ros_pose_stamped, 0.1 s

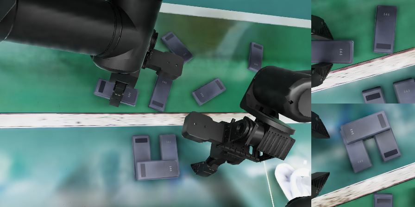R 232 -109 55, 1 4 -100, 94 -34 0, 69. L 404 97 48, 0 0 -100, -96 29 0, 47. Camera 145 195 702, 31 -28 -91, -8 -96 27
right_pose: {position: {x: 0.2321, y: -0.1092, z: 0.0549}, orientation: {x: -0.819, y: -0.574, z: -0.014, w: 0.012}}
right_gripper: {position: 0.0691}
left_pose: {position: {x: 0.4044, y: 0.0970, z: 0.0478}, orientation: {x: -0.594, y: 0.805, z: 0.001, w: 0.003}}
left_gripper: {position: 0.0471}

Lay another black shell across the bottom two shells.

right_pose: {position: {x: 0.2630, y: -0.1746, z: 0.0598}, orientation: {x: -0.882, y: -0.470, z: -0.026, w: 0.018}}
right_gripper: {position: 0.0703}
left_pose: {position: {x: 0.3843, y: 0.0783, z: 0.0571}, orientation: {x: -0.611, y: 0.792, z: -0.002, w: 0.001}}
left_gripper: {position: 0.0336}
